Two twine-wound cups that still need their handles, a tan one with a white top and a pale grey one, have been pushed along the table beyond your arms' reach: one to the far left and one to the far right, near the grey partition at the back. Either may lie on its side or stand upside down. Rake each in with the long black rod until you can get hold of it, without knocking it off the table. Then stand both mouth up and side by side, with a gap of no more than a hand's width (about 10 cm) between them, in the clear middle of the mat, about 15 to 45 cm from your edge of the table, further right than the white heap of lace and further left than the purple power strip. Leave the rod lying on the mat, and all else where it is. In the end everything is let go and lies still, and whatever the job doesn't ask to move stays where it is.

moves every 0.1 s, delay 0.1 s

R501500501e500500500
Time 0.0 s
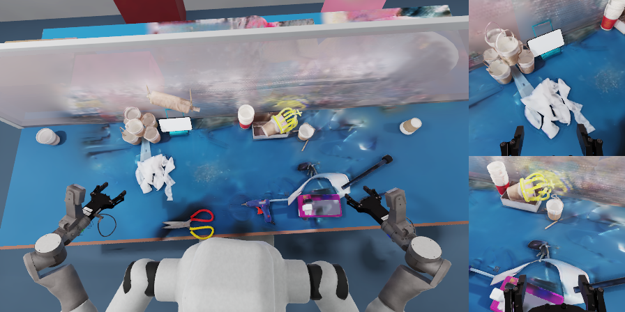C574 R606719277469560574593505536070e591707162 L387718283532560573592500460071e398699161

R503501503501502500500e499502501
R507503507502504500500e498504501
R509504510503505500500e497506502
R512505512504507500500e497507503
R515507515504509500500e495509503
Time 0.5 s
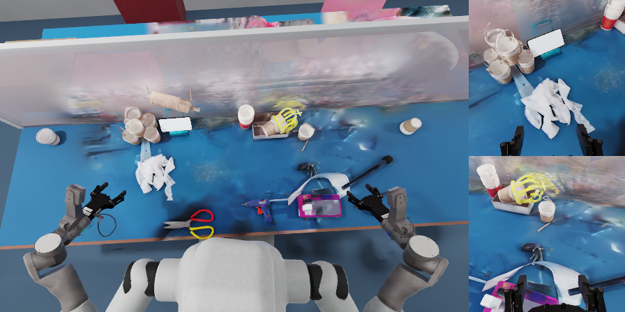C574 R611720281475558578596503529070e590709163 L387718283532560573592500460071e398699161

R518508517504510500500e495510505
R519509518505511500500e495511506
R521510518506512500500e493513506
R522512518506514500500e492514507
R523513519505515501500e492514508
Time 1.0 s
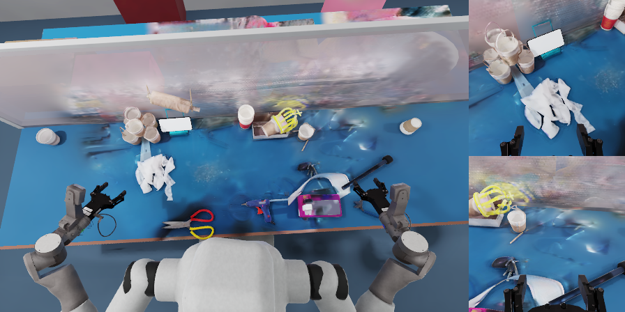C574 R622726290495551586600499507070e588714166 L387718283532560573592500460071e398699161

R522514518505515501500e493515510
R523515517505516501500e492515510
R521516516505516501500e491516511
R520518515504516502500e491516512
R518519513503517502500e491516513
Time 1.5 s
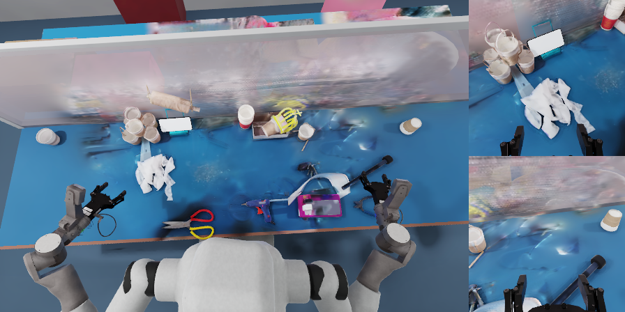C574 R635734298521544587597500477070e584722171 L387718283532560573592500460071e398699161

R516520511502517502500e490515514
R512520510502517502500e490515514
R510520508502517502500e490514514
R505521506501516503500e490514515
R502521505500515503500e490513515
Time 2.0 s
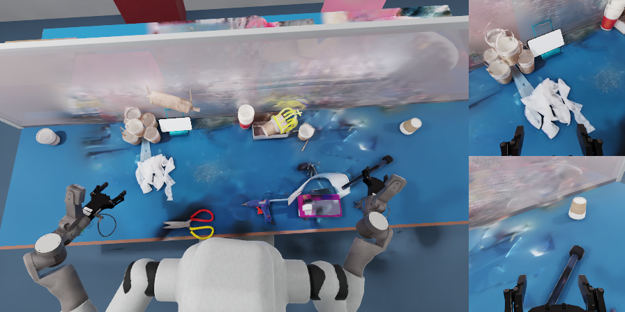C574 R643744300547543577585503447070e579729178 L387718283532560573592500460071e398699161

R499520504500514503500e490513516
R497519503499514503500e490512516
R495519501498514503500e491511515
R491516501498512502500e492510515
R490515500498511502500e491508513
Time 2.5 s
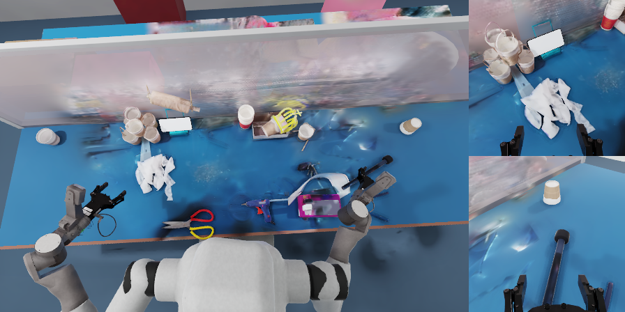C574 R643754300564547561568503427070e575734185 L387718283532560573592500460071e398699161

R489513500498510502500e492508513
R488511500498509502500e493507512
R488509499498508502500e493506511
R489508499498507502500e494505510
R490506499499506501500e495504508
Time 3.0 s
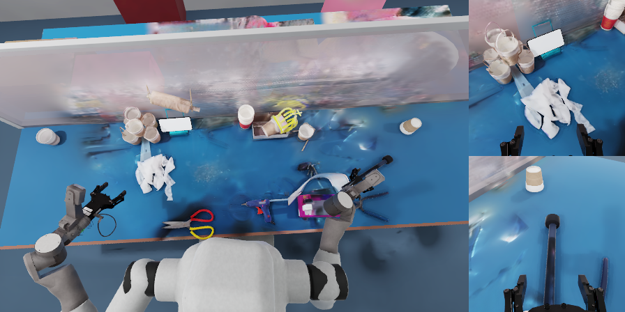C574 R638759298571552547555501416070e572737191 L387718283532560573592500460071e398699161

R491505500499504501500e496503506
R493504500499503501500e497502505
R496502500e498501503
R498501501e499501501
hold
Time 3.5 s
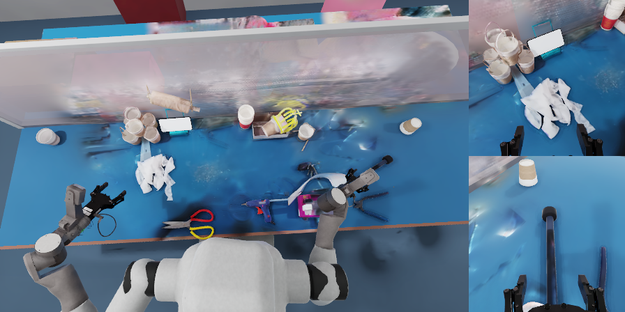C574 R636761298573553543551500414070e571738193 L387718283532560573592500460071e398699161

hold
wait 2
R501506500500500500472
R503511501500500500472
R504515501499499500481
R505515501
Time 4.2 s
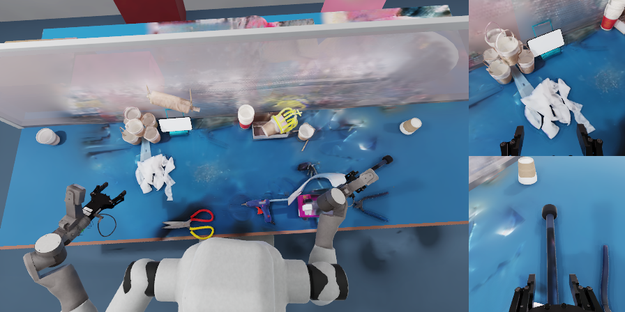C574 R637764299573553543551501414043e571738193 L387718283532560573592500460071e398699161

R505515501
R504514501
R503510500
R502504500
hold
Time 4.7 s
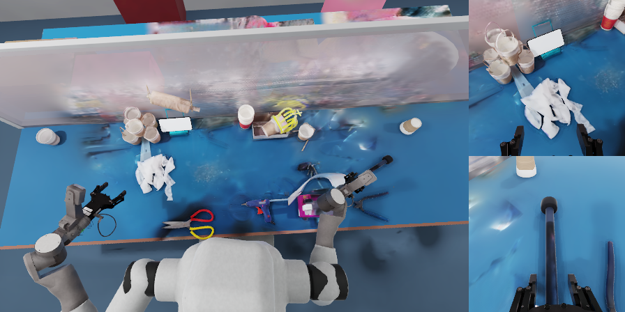C574 R638770299573553543551500414042e572738193 L387718283532560573592500460071e398699161

R502505501
R503511502
R503515502
R503514503
R502508502
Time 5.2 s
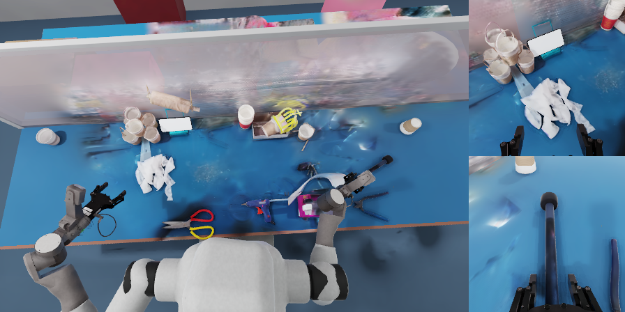C574 R640774299573553543551500414042e572738193 L387718283532560573592500460071e398699161

R500502501500500500460
R500499501501500500460
R500500501500500500471
R500500500500500500484
R500499500500500500483
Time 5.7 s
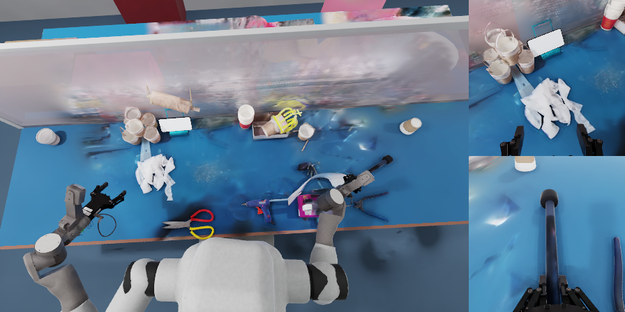C574 R640775300573553543551500414017e572738194 L387718283532560573592500460071e398699161

R500500500500500500483
R500494500
R500488500
R501483500
R501483500
R501483500
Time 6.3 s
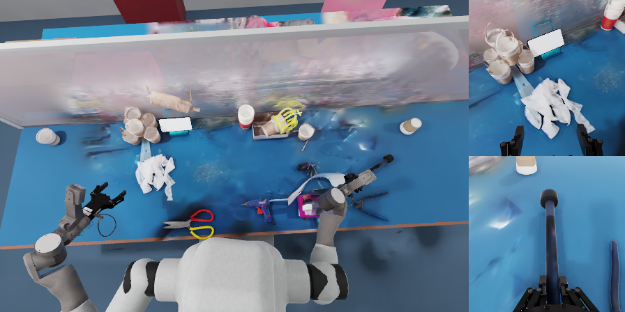C574 R639771300573554543551500414017e572738194 L387718283532560573592500460071e398699161

R502483500
R502483501
R502483501
R501482501
R501482500
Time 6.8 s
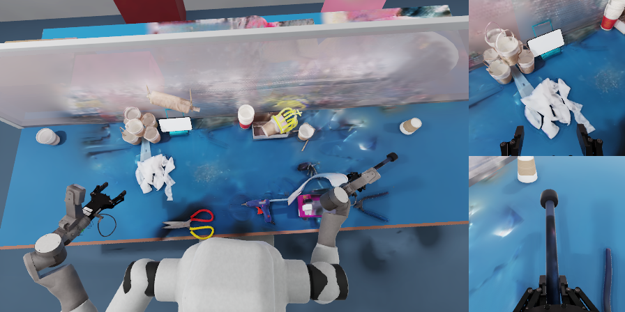C574 R639763300573554543551500414017e573738194 L387718283532560573592500460071e398699161

R501489500
R502495500
R502498500
R501498500
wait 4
R504500504500499499490e502500502
R514499513500498498490e508500510
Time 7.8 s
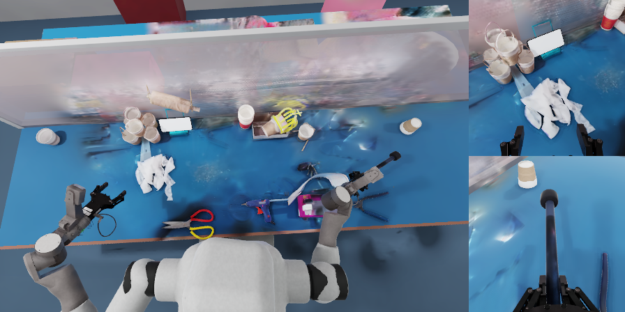C574 R640760300573553544552500414017e575738197 L387718283532560573592500460071e398699161

R528498524499496496490e514500520
R541495532499495495490e520499530
R552493536499495496490e525496537
R561490536499496497490e528492542
R567486533499497499490e530487544
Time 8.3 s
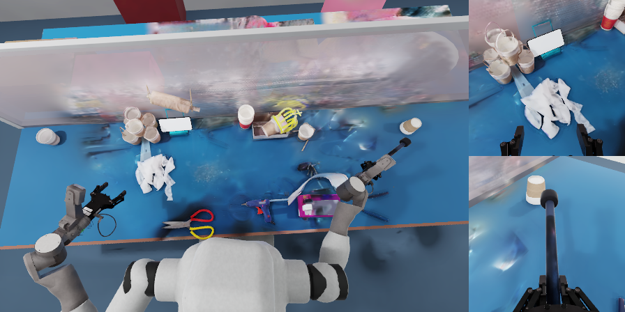C574 R661759315571550549559495420017e584736209 L387718283532560573592500460071e398699161

R567484526499498501490e529483543
R564482518500499503490e528480539
R557484512501500504490e525479533
R548486506501500505490e521480526
R534490502501500505490e515483519
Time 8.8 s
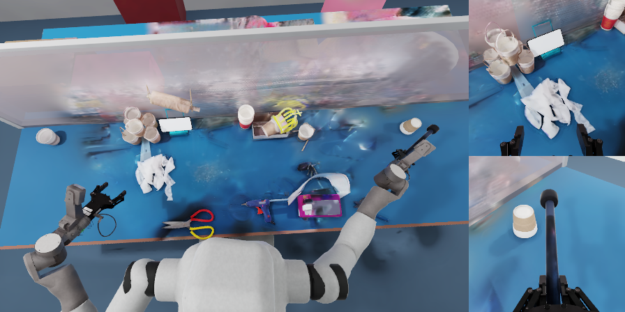C574 R690752324567554552563497422017e596728226 L387718283532560573592500460071e398699161

R521493500502501503490e509490511
R508497501e504496505
hold
hold
hold
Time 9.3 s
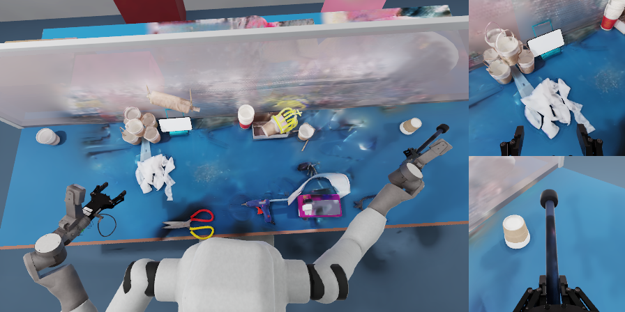C574 R695750323566555552562500421017e600724229 L387718283532560573592500460071e398699161

hold
R503504504500497500490
R505508508500494500490
R508510507499493500490
R506508506499494500490
R507508505499495500490
R507509507500494500490
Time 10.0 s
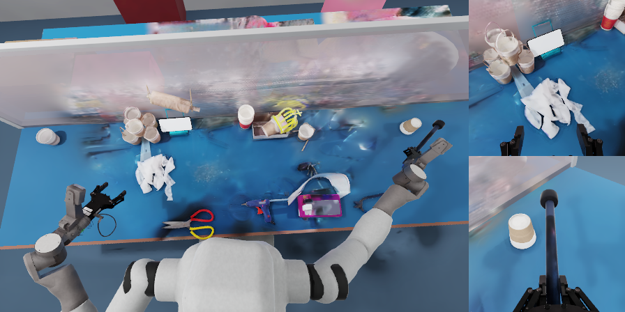C574 R698754327560555558569501428017e604721229 L387718283532560573592500460071e398699161

R508510508500493499490
R507508506500495499490
R504510502
R501513500
R499516500
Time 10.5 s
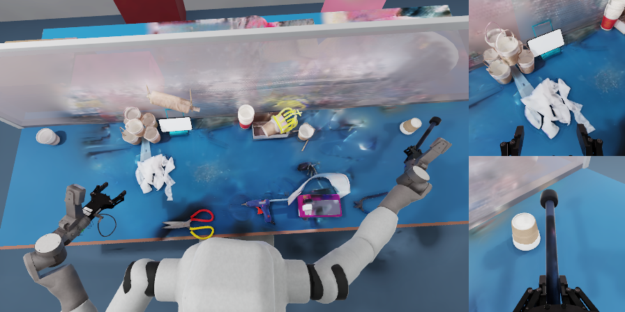C574 R701759330556554563575500433017e606717231 L387718283532560573592500460071e398699161

R498517500
R498517500
R499512500
R499512500
R499513501
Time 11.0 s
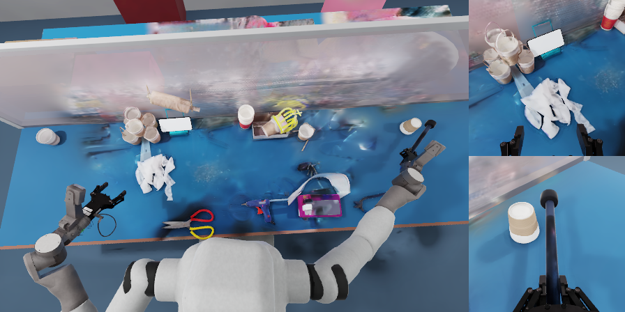C574 R701765330556554563575500433017e606717233 L387718283532560573592500460071e398699161

R498516500
R498517501
R499516501
R498511501
R492505501
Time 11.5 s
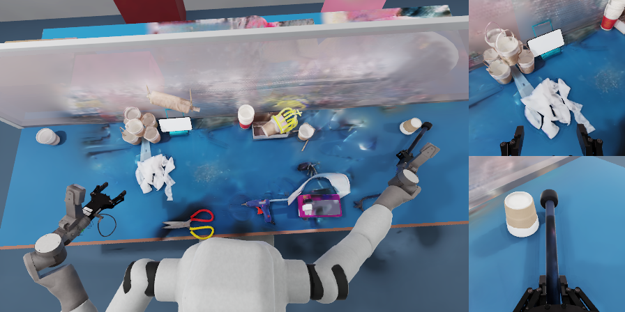C574 R701772330556554563575500433017e605717235 L387718283532560573592500460071e398699161

R487501502
R484502501
R487503499
R487502497499496501490
R486502495499493501490
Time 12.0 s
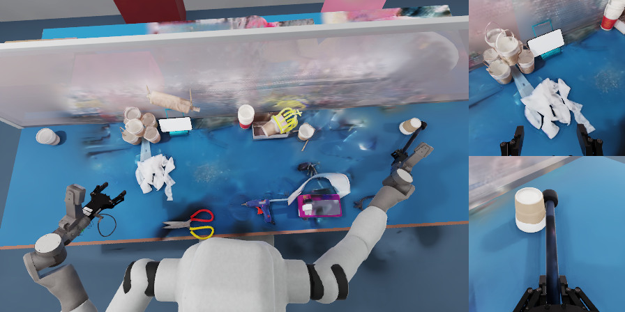C574 R695772331555554564576500434017e603721232 L387718283532560573592500460071e398699161

R487501494500492500490
R487502493500492499490
R490502494499494499490
R489502494499494500490
R487500494500493500490
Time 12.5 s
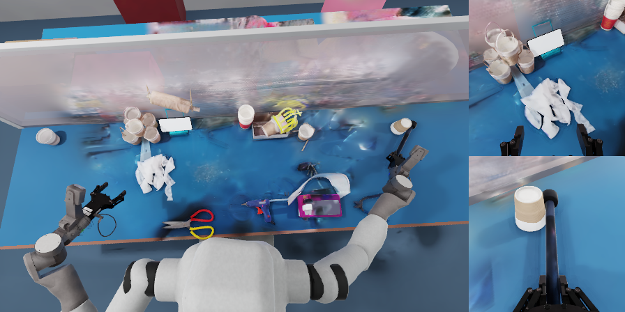C574 R687772329545554571584500446017e604723223 L387718283532560573592500460071e398699161

R487501493500492500490
R486502493499492500490
R490501494499494500490
R490501493500494500490
R489501491500493500490
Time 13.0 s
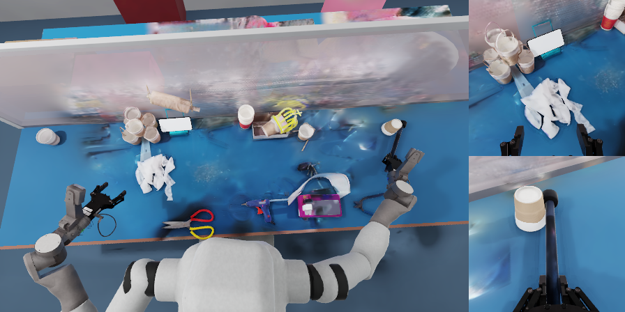C574 R681772327536554576590501457017e605722216 L387718283532560573592500460071e398699161

R488501490499492500490
R488501490499492500490
R492500492500494499490
R492501492500494499490
R489501491500492500490
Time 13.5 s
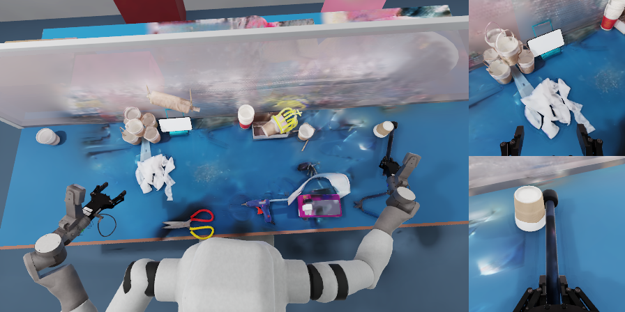C574 R676772323527555579595500468017e606721211 L387718283532560573592500460071e398699161

R488501490500492500490
R489501490499492500490
R491501492499494500490
R492500491500494500490
R490500489500493500490
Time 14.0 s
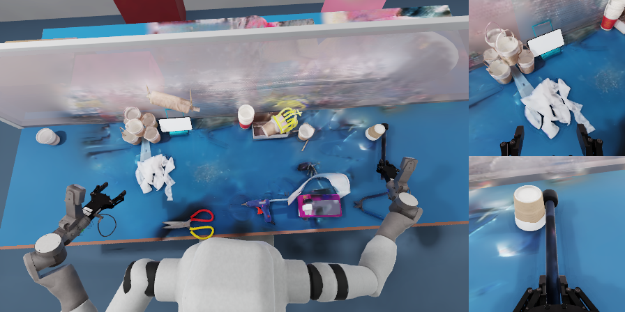C574 R669772320515554583598501482017e607719205 L387718283532560573592500460071e398699161

R491501487500492500490
R491501488500492500490
R492502487499493500490
R491501487499493500490
R499497493500495500490
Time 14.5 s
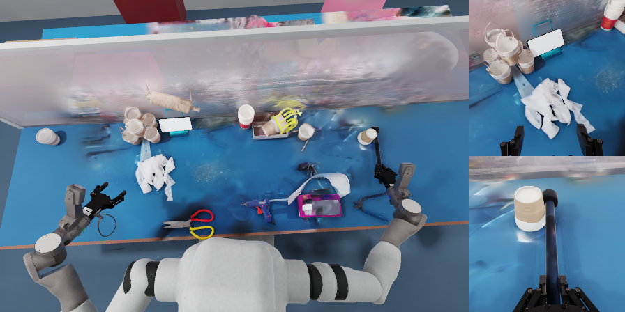C574 R664772315504555584600501495017e608717202 L387718283532560573592500460071e398699161

R507493500
R512490503
R508491503
R505490501
R502488500
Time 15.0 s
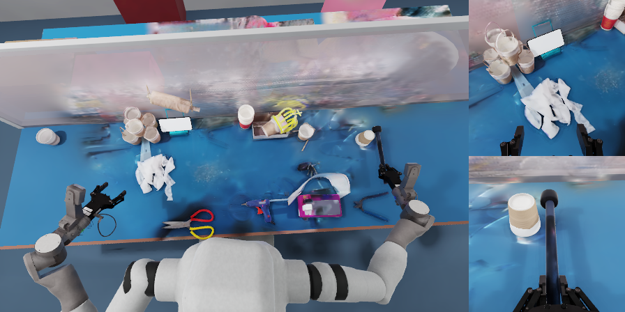C574 R667768314502554584600501498017e611714202 L387718283532560573592500460071e398699161

R502485501
R502485500
R502485500
R501485500
R501490500
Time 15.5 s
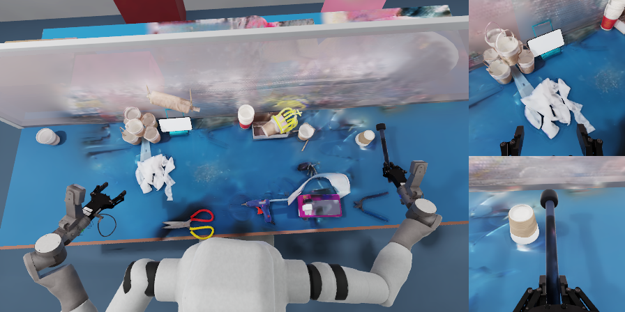C574 R668761315502554584600501498017e612712201 L387718283532560573592500460071e398699161

R501490500
R501488499
R501484500
R502485500
R502485500
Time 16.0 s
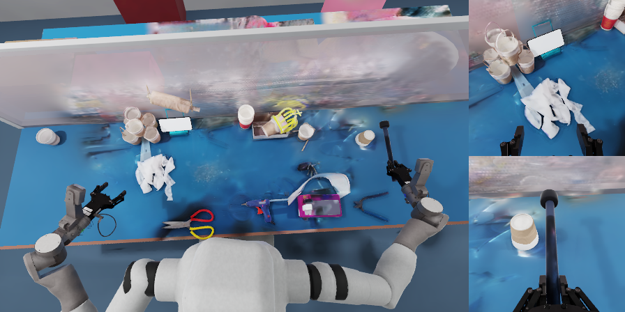C574 R669754315502554584600501498017e613711200 L387718283532560573592500460071e398699161

R502485500
R501489500
R500496499
hold
hold
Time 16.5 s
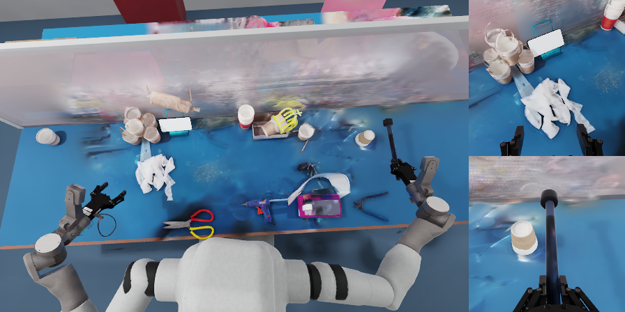C574 R669750315502554584600500498017e614709200 L387718283532560573592500460071e398699161

hold
R489496507501497501490e500500501
R457483526503489502490e503497505
R412467546506478503490e506494511
R370453553509467504490e509490516
R338449539508459507490e510487519
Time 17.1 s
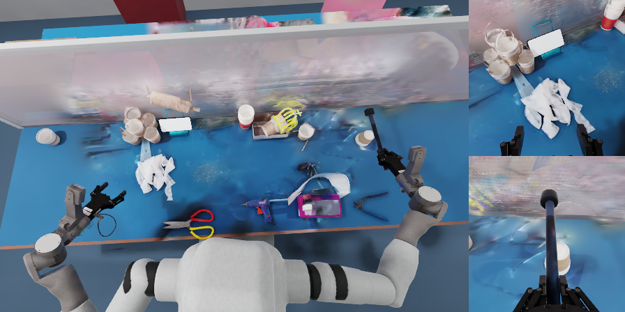C574 R638739331475547585597505526017e616707203 L387718283532560573592500460071e398699161

R396469517504474504490e507491513
R390471498503472505490e507489512
R352467476502462509490e509485515
R391473478502471506490e506489511
R406480462499474506490e506488510
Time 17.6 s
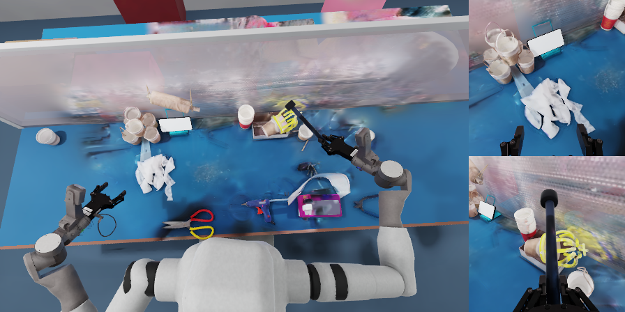C574 R578723331430536562569512571017e620701209 L387718283532560573592500460071e398699161

R390477438496468509490e507484511
R387475420495464509490e507483511
R423483432495473507490e505487508
R457490457497484504490e503492505
R484496482499494502490e501496502
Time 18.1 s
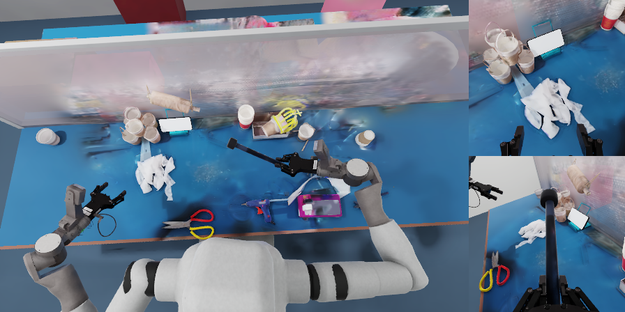C574 R531713301405527517524525594017e622695213 L387718283532560573592500460071e398699161

R497499496
hold
hold
hold
L500500502501501500500e500501501
L502500508503502502500e498505504
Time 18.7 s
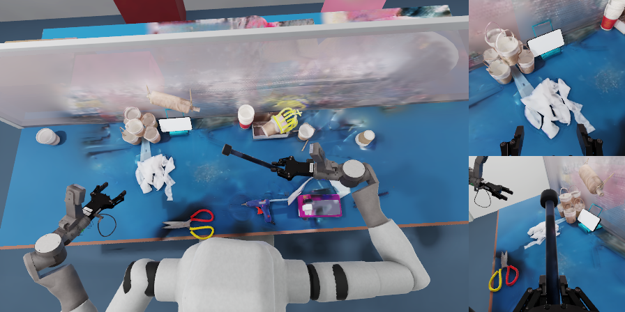C574 R531713300405526516523526594017e623694214 L387718283532560574592500460071e397700162

L504501517506504504500e496511509
L509500527510507506500e494517514
L513498534513509507500e492521519
L519495541515511508500e490523524
L526490546518513510500e489524530
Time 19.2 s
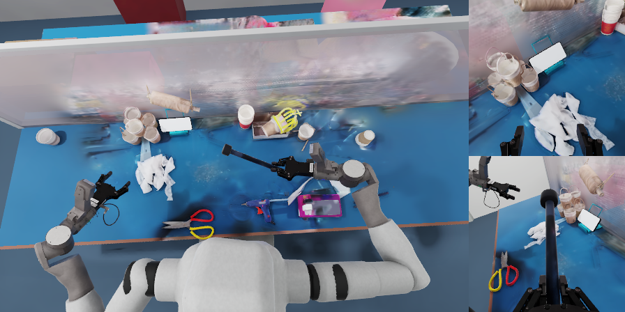C574 R531713300405526516523526594017e623694214 L391718295534551579586517452071e395706168

L534485549520515512500e488524534
L543480549522517513500e488523538
L552474548525519514500e488521542
L560470543526521515500e488518544
L568467535526522516500e487514547
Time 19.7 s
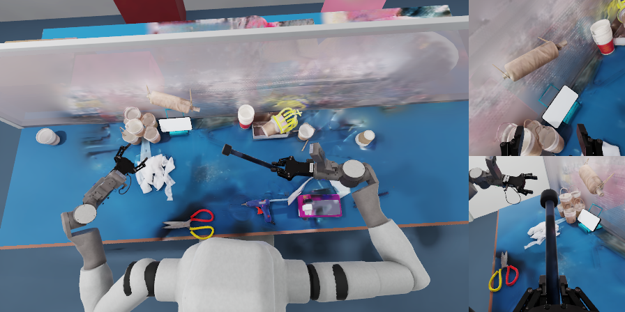C574 R531713300405526516523526594017e623694214 L411709318548528583561556445071e390716186

L573466526527523517500e488509547
L576469515527524517500e488504546
L575474505526525517500e488500545
L572480495524525517500e489496543
L567488488522524517500e490493539
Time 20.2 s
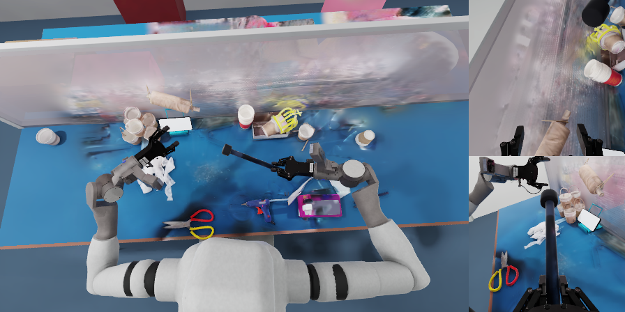C574 R531713300405526516523526594017e623694214 L448694326575511565518592465071e385719208

L559495482520524516500e491491535
L550502478518522515500e492489531
L539507479515519514500e493488526
L531510479511517513500e494489522
L522510483509514511500e495490518
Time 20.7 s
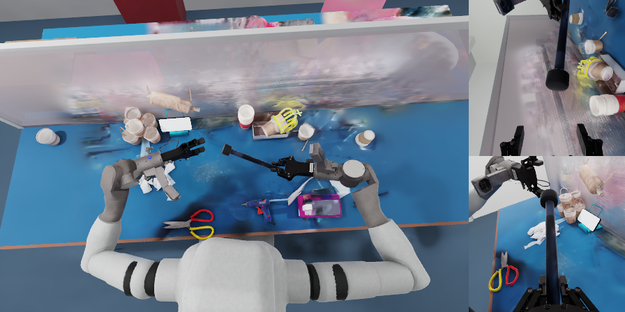C574 R531713300405526516523526594017e623694214 L475695314592518534481598499071e381715223

L514508487507510508500e496492512
L507506493503506504500e498495506
L503502497e499498503
hold
hold
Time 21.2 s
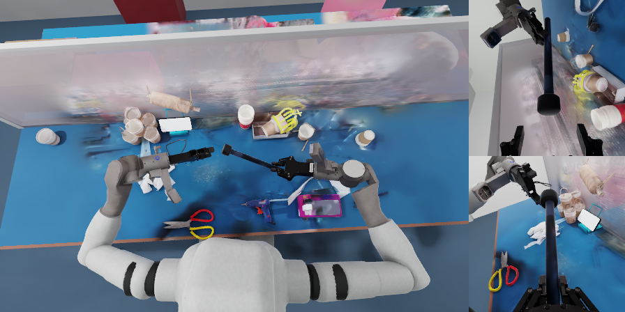C574 R531713300405526516523526594017e623694214 L479698310594522526475597507071e380713228

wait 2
L506501501
L511503501500500501500
L514503501501501502500
L514502500
L513502501
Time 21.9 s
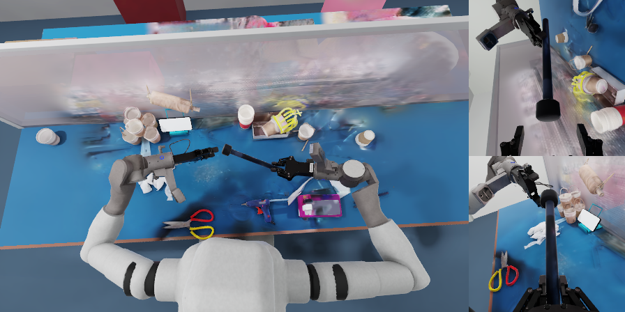C574 R531713300405526516523526594017e623694214 L483699311594524526473596508071e381714230

L512502500500501500500
L510502500
L508502501
L508502502
L507501502
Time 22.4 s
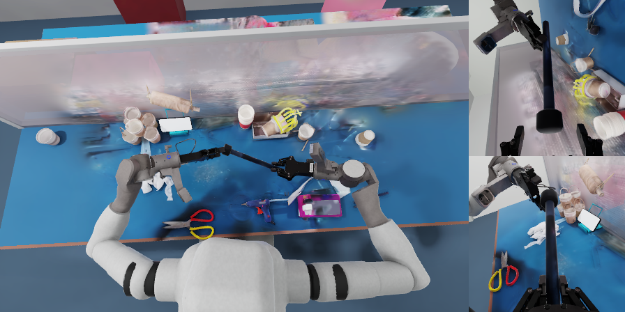C574 R531713300405526516523526594017e623694214 L488700311594524525473596508071e384716233

L506501502
L506502502
L505502502
L505501502
L504501502
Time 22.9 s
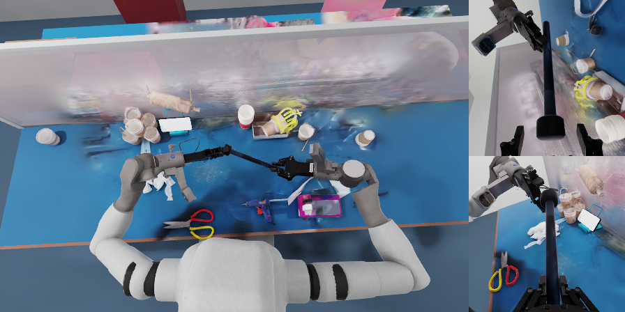C574 R531713300405526516523526594017e623694214 L490700311594524525473596508071e386717235

L504501502
L503502502
L503502502
L504501501
L504501501
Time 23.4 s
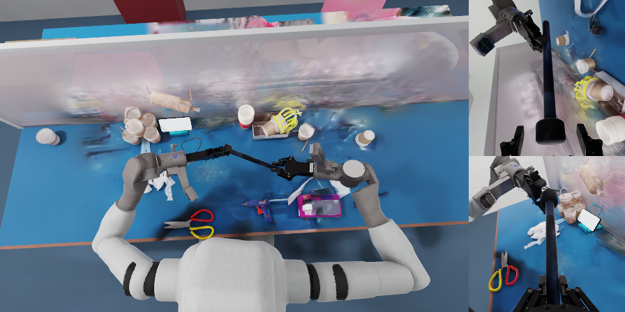C574 R531713300405526516523526594017e623694214 L492701312594524525473596508071e387718236

L504501501
L504501502
L504501502
L504501502
L503501501
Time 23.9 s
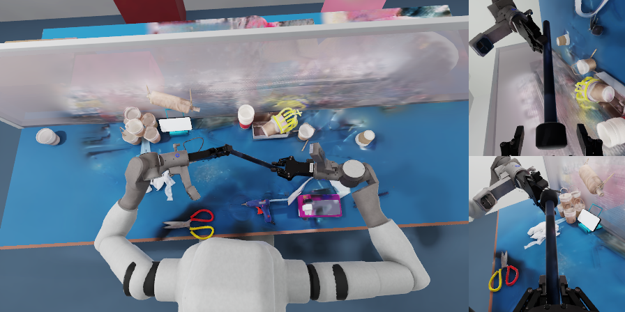C574 R531713300405526516523526594017e623694214 L494701313594524525473596508071e388719237

L501501501500500501460
L500501501500500501460
L500500501500500500460
L500500500500500500460
L500500500500500500461
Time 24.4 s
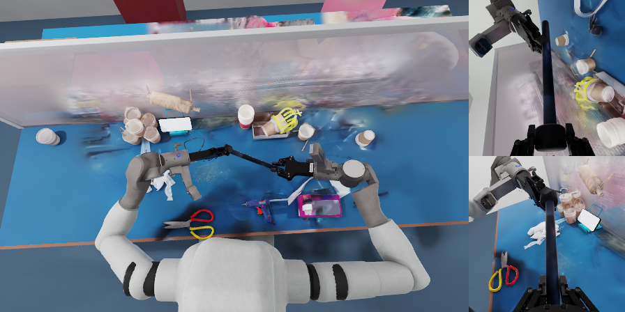C574 R531712300405526516523526594017e623694214 L494701313594525525473596508040e388719237

L500500500500500500461
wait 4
R500500500500500500520
R500500500500500500520
R500500500500500500517
hold
